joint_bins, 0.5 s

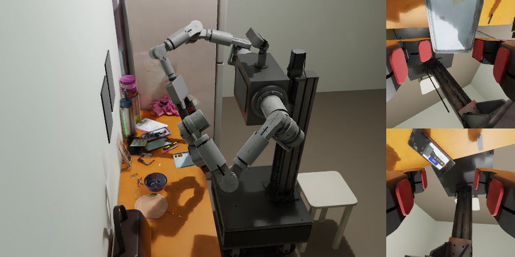R joints 14 86 136 47 -22 83 42, 317 -90 156, -37 29 -88, -33 -93 -17, 106. L joints -135 -70 117 -109 -89 114 -73, 289 179 142, -28 -56 -78, 10 -82 56, 63. Camera 493 1561 1273, -8 -82 -56, -99 10 0

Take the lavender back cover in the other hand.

119 128 135 112 137 138 126 255 138 139 108 133 116 124 143 125
